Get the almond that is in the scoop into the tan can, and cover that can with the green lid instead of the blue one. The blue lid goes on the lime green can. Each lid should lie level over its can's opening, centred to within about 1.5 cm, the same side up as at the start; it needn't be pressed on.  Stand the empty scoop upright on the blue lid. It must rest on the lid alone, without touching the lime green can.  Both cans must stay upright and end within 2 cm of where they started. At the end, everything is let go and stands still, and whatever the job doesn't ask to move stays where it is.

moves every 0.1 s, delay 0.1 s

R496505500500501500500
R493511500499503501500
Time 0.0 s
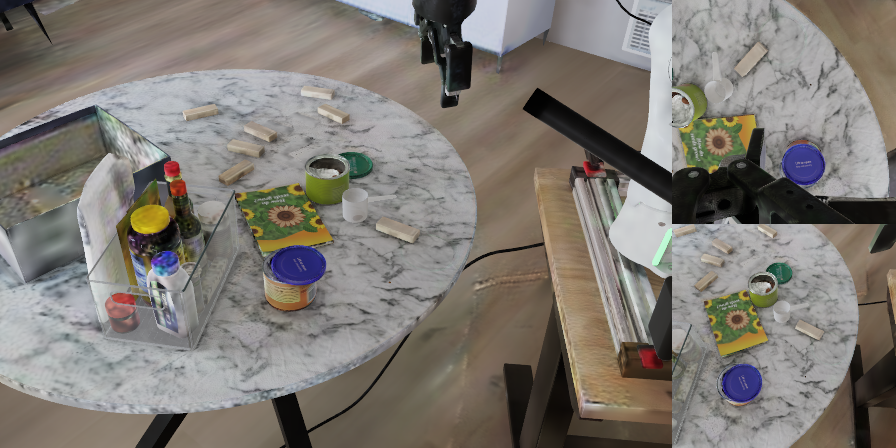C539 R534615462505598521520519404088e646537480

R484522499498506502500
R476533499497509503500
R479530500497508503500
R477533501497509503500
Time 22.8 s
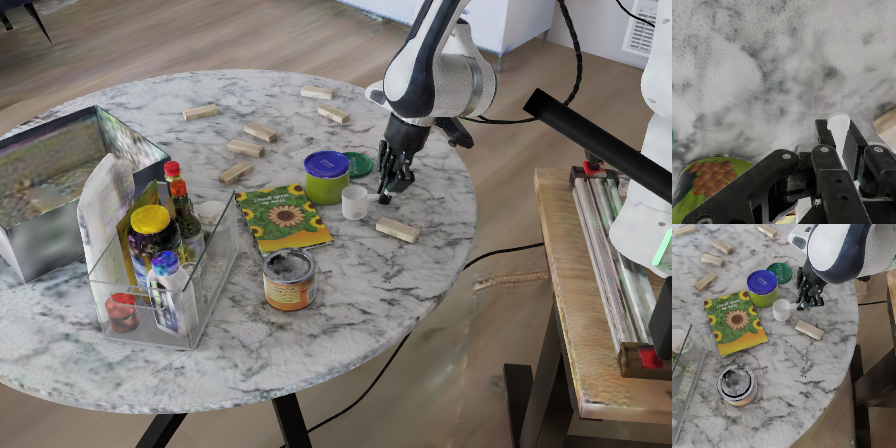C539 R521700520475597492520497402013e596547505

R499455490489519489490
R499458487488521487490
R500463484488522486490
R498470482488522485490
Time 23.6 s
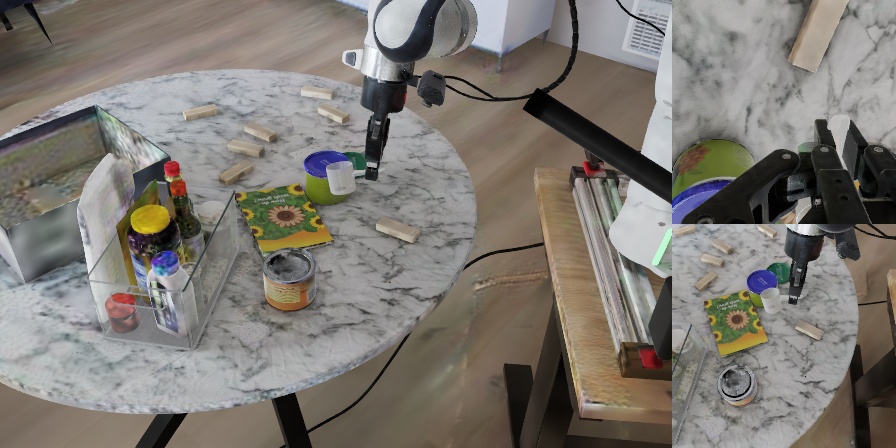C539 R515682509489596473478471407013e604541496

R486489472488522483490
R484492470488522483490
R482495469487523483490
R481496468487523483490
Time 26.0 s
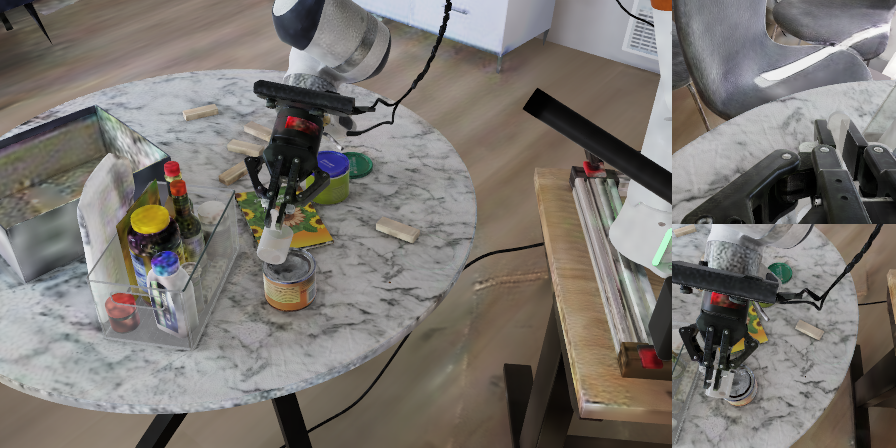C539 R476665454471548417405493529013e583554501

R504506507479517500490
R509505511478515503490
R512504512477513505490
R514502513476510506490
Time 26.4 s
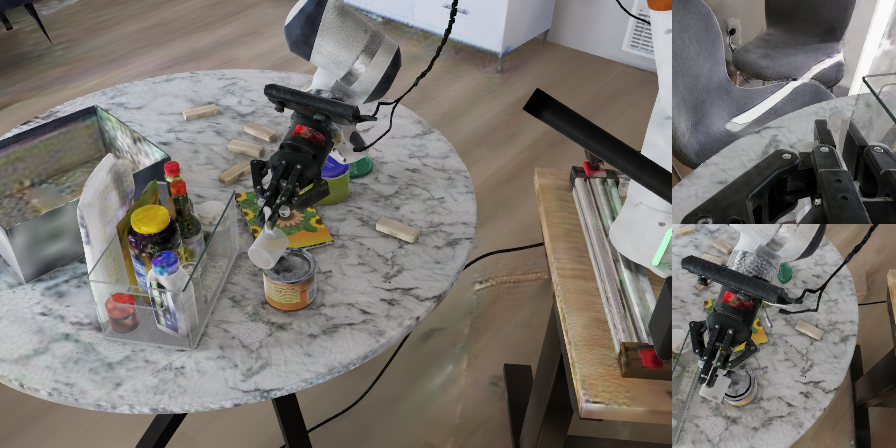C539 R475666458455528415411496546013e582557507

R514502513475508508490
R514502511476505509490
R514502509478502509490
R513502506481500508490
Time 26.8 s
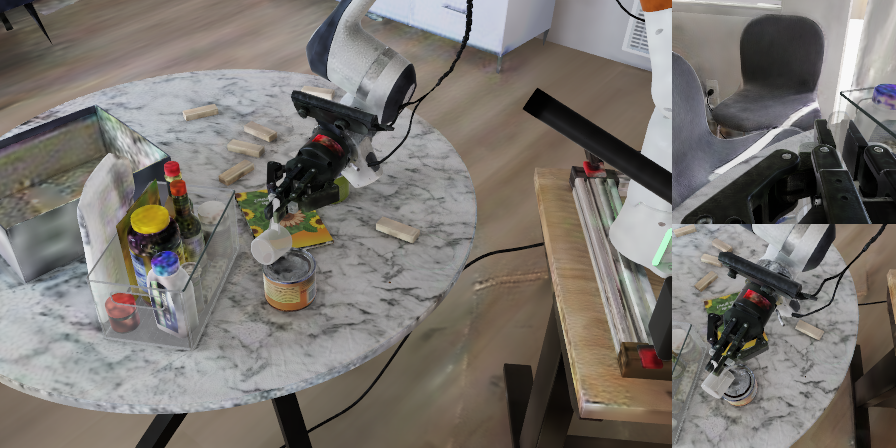C539 R478666463448505415415498552013e579563515

R511501505483499507490
R508500504484499506490
R507500504484498506490
R507500502487498504490
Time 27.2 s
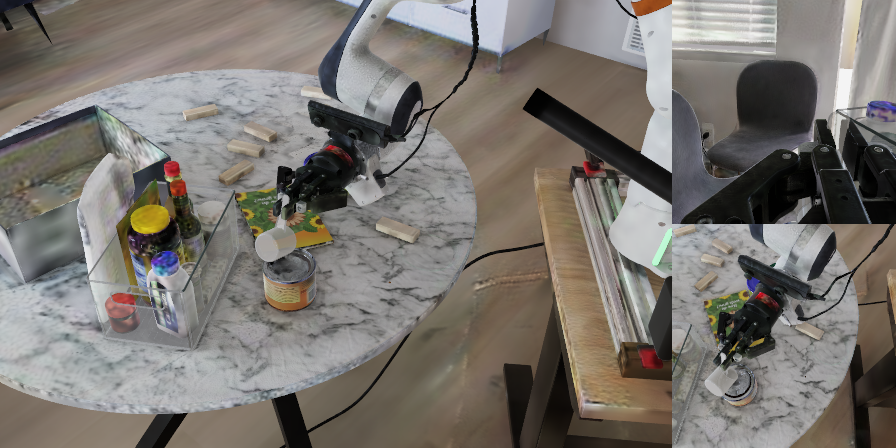C539 R480666465447491416415498553013e577569521

R507502502489497503490
R508502501491497503490
R508501499493496502490
R509501497495496500490
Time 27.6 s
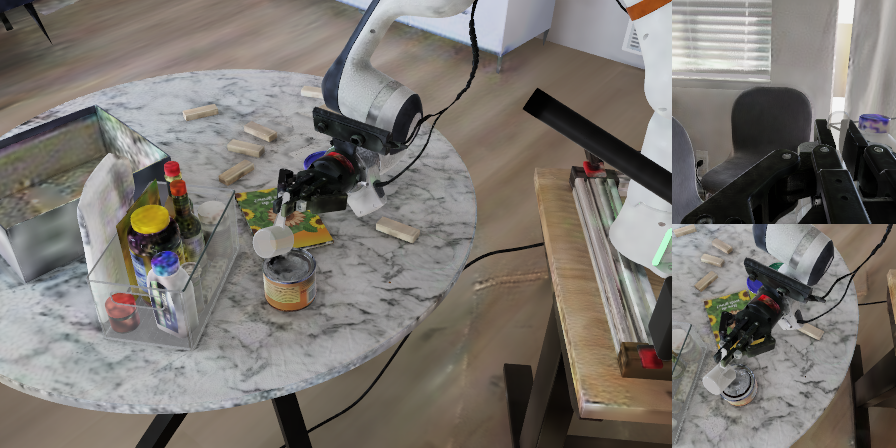C539 R479666467446481418417498555013e575574525

R509501496496495499490
R510501495497495499490
R510500495497495499490
R509502496498495498490
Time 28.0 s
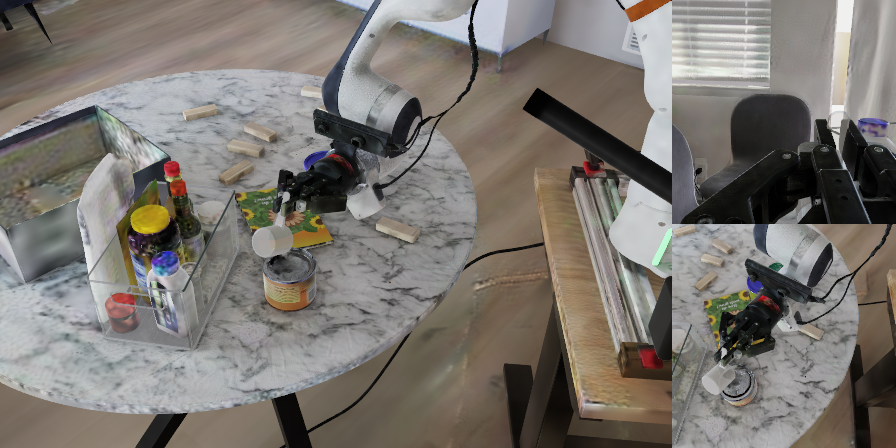C539 R480666466447480417416498554013e575575526

R507502498498497498490
R504501500499498498490
R502500502
hold
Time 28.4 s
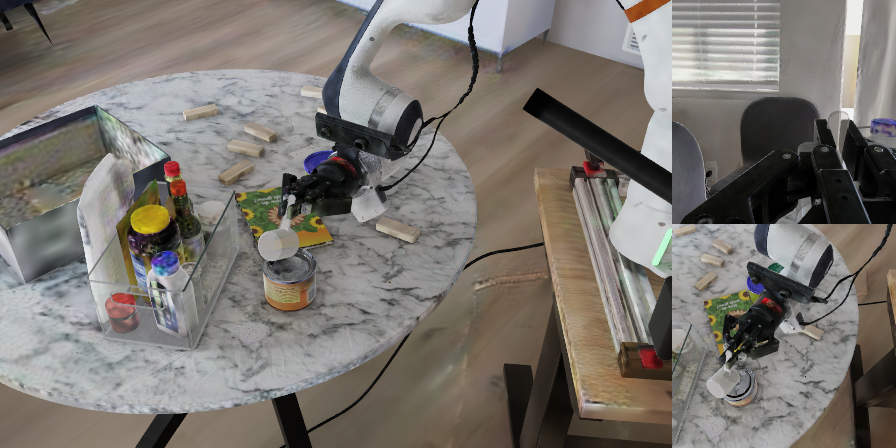C539 R482666466449479416414500552013e575576526

hold
hold
hold
hold
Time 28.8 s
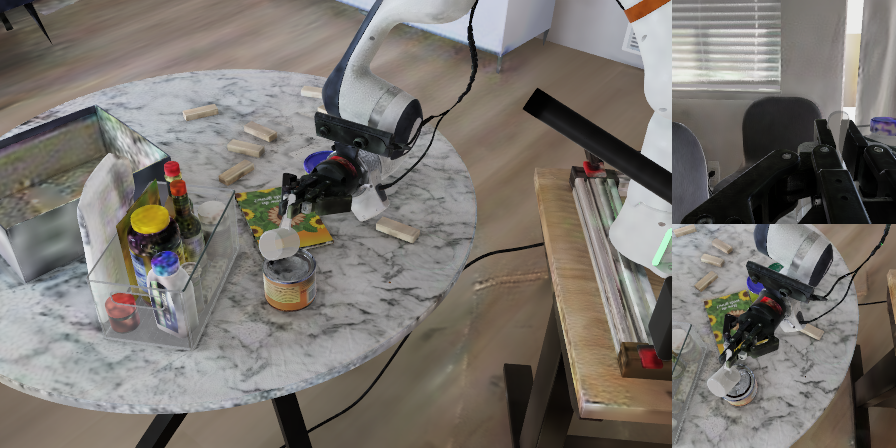C539 R482667466450480416414500551013e575575526

R501500502504499499490
R502501506507498499490
R504501511512497498490
R505502515517497497490
R506502519523496496490
R507502522527495495490
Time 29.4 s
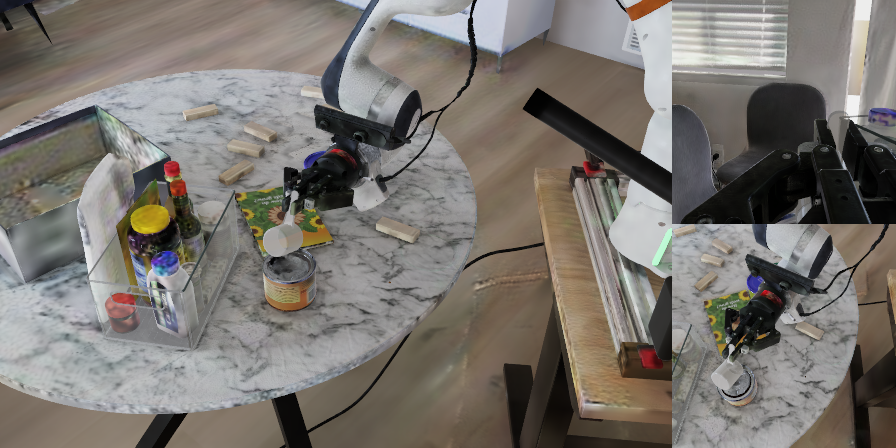C539 R483668472453492412412495548013e577570524

R509502523529494495490
R511502522530494495490
R512502522531495495490
R513503521531495495490
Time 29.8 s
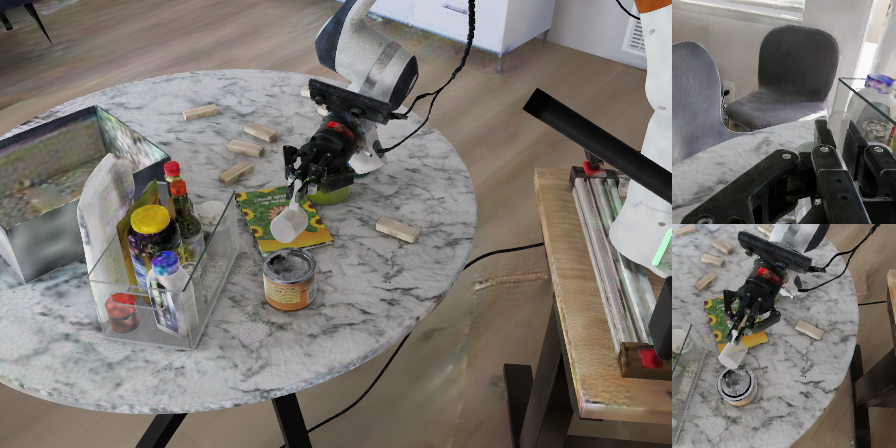C539 R484668479459515410409487540013e582563519

R515504521530495495490
R516504522530495495490
R516504523530495495490
R516504524529495495490
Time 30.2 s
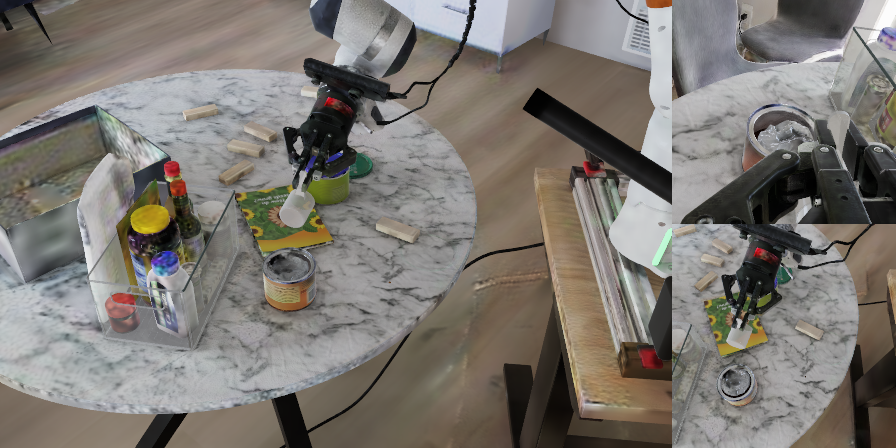C539 R487670488467545417406481527013e587555512

R515503524529495496490
R515503524529495496490
R515504524529495497490
R515503524529495497490
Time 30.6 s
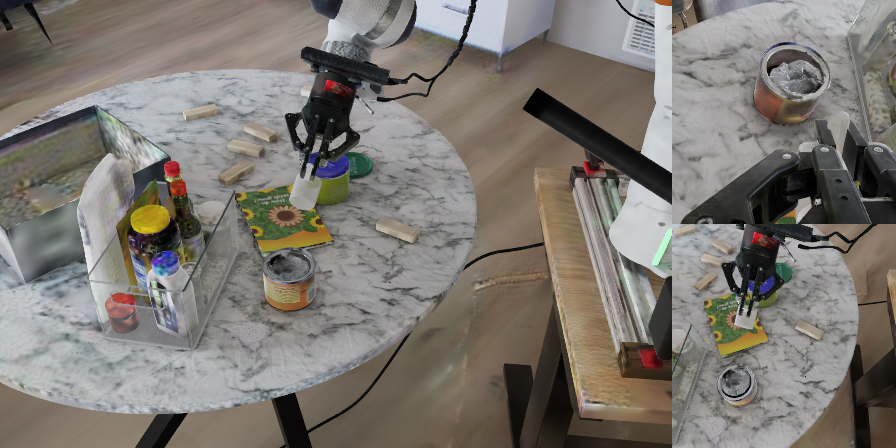C539 R489671496473565429404479517013e591550507

R516503523529495497490
R516503523528495497490
R515503523528495497490
R515503523528495497490
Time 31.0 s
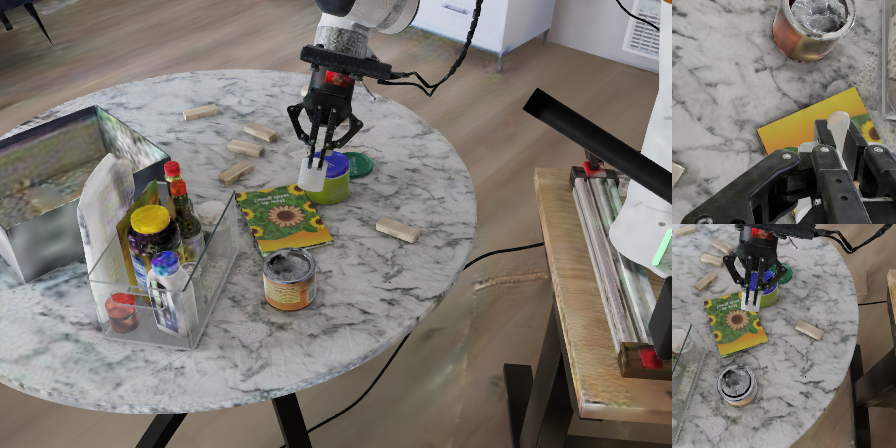C539 R492673505481584449402480505013e594547502

R514504522528494498490
R513504521528494498490
R513505520528494498490
R512506519527494498490
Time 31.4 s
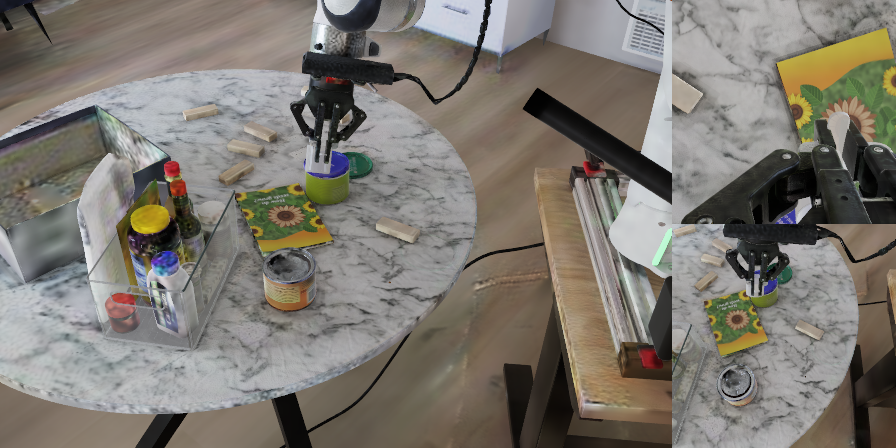C539 R495675513487596474401485494013e596545498

R512507517527493498490
R511508515526493498490
R509509512526493499490
R508510509525493499490
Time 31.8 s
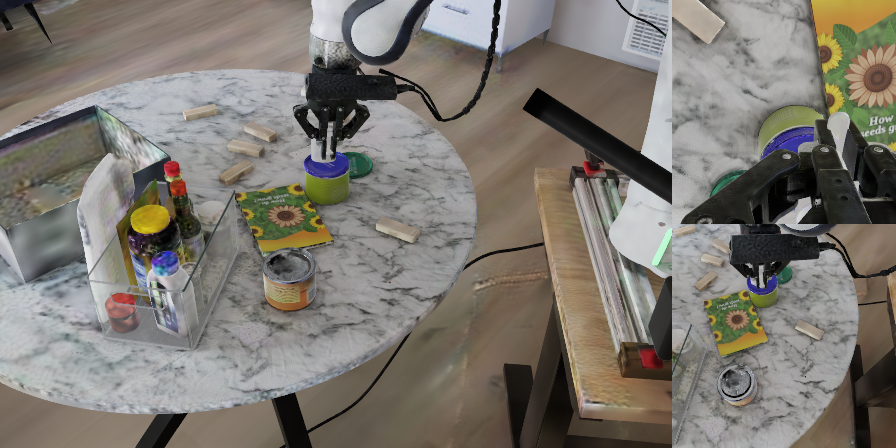C539 R498678521493600502401494484013e596545495

R505508503517494500490
R503510498513495501490
R501511498511495501490
R500513498511495500490
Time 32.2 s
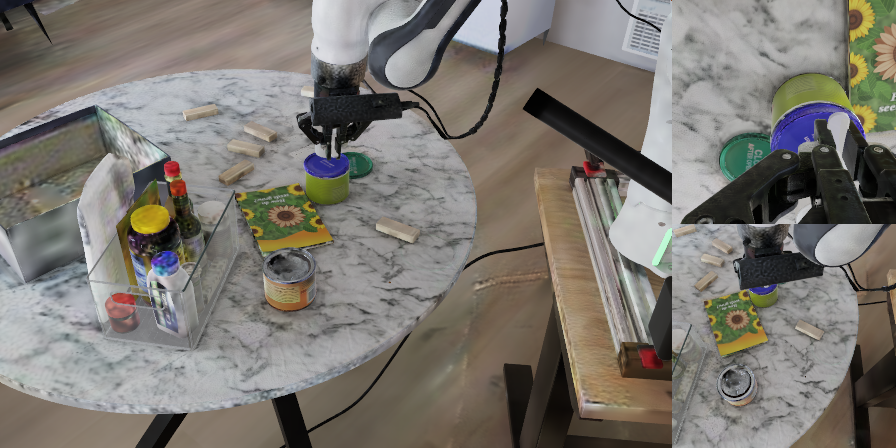C539 R499679523495598521402499480013e595545493

R499512495507496501490
R498513493503497501490
R498513492501497501490
R498513493500497501490
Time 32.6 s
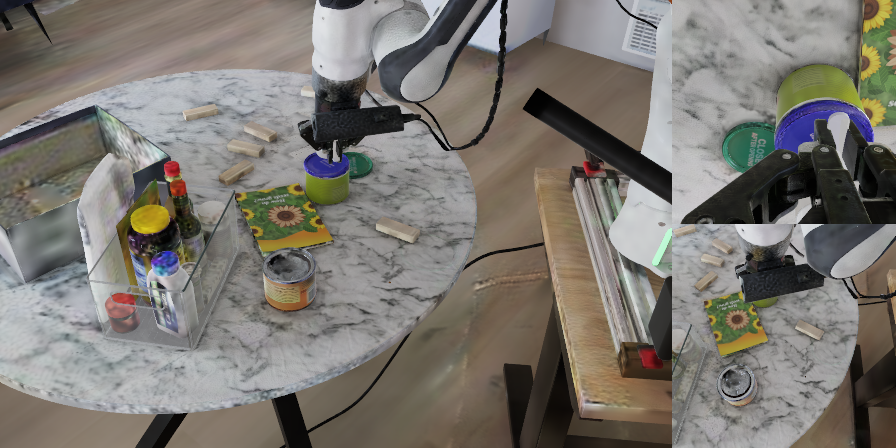C539 R500682524495596527402501479013e593546492

R497513493500497501490
R497510493500497502490
R496508493499497502490
R496506492499497502490
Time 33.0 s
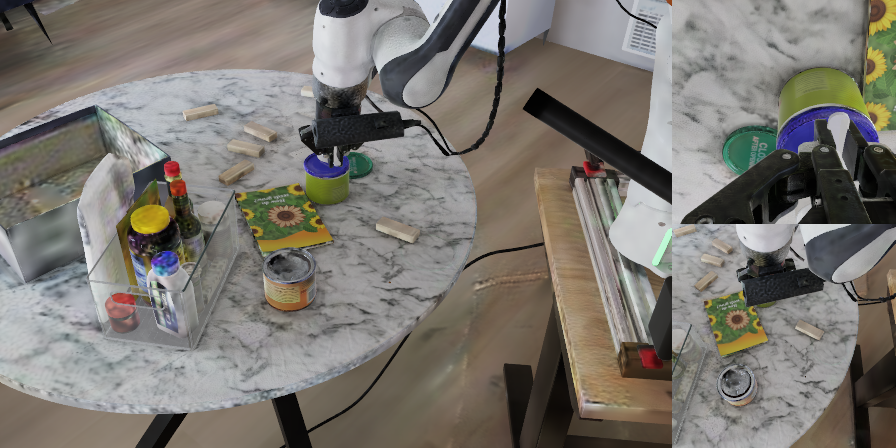C539 R500684524495596528402502479013e592547492

R497505492499497501490
R497504492499497501490
R497504492499497501490
R498504493499497501490
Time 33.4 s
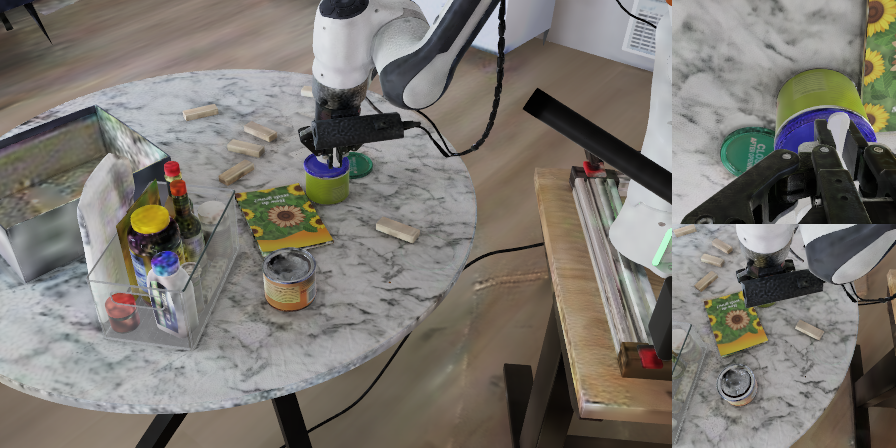C539 R499684523495596528402501478013e592547492

R500503496
R501502498
hold
hold
